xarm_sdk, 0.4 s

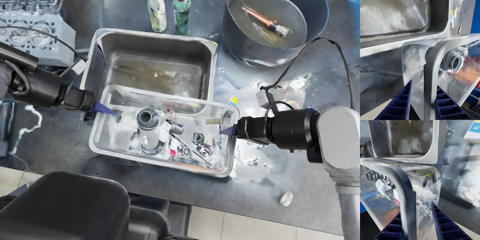R 313 -274 264, 6 64 -76, 4 -77 -64, 41. L 317 81 264, 6 -64 -77, -6 -77 64, 36. Camera 182 -169 874, 24 6 -97, 17 -98 -2
right.set_servo_cartesian([312.6, -274.1, 264.3, -140.0, -4.4, -0.4])
right.set_gripper_position(338)
left.set_servo_cartesian([317.2, 80.6, 264.4, 140.3, -4.7, -0.2])
left.set_gripper_position(292)

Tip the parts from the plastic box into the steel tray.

right.set_servo_cartesian([334.1, -258.6, 264.5, -139.9, -6.0, 0.3])
right.set_gripper_position(0)
left.set_servo_cartesian([333.4, 93.8, 266.3, 140.2, -6.2, 0.3])
left.set_gripper_position(0)
